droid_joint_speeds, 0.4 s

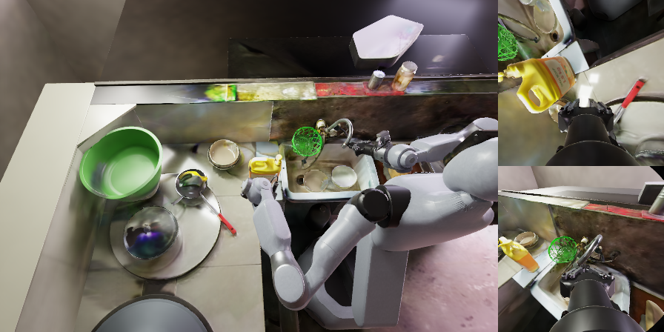R joints 17 67 -63 128 116 -10 75, 413 114 389, 66 38 -65, 50 -86 0, 0. L joints 139 -44 -97 -117 42 -26 45, 247 598 291, 45 18 -87, -84 42 -35, 28. Camera -320 594 1486, 50 -1 -87, -3 -100 0

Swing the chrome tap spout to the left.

[0.10, 0.14, 0.01, -0.08, 0.12, 0.06, 0.04, 1.00, -0.07, 0.09, -0.04, 0.26, -0.02, 0.03, -0.02, 0.62]
